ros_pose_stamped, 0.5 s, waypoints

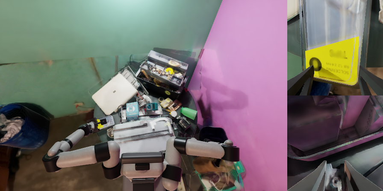R 216 -278 12, 22 64 -74, 95 -32 1, 25. L 345 363 63, 36 -5 -93, -89 -30 -33, 63. Camera -128 -7 1247, 53 -1 -85, -3 -100 -1
right_pose: {position: {x: 0.2157, y: -0.2776, z: 0.0124}, orientation: {x: -0.756, y: -0.545, z: -0.296, w: 0.210}}
right_gripper: {position: 0.0254}
left_pose: {position: {x: 0.3446, y: 0.3632, z: 0.0628}, orientation: {x: -0.789, y: 0.586, z: -0.165, w: 0.089}}
left_gripper: {position: 0.0633}

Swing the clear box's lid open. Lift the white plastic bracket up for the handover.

right_pose: {position: {x: 0.2133, y: -0.2778, z: 0.0137}, orientation: {x: -0.756, y: -0.545, z: -0.297, w: 0.209}}
right_gripper: {position: 0.0390}
left_gripper: {position: 0.0643}
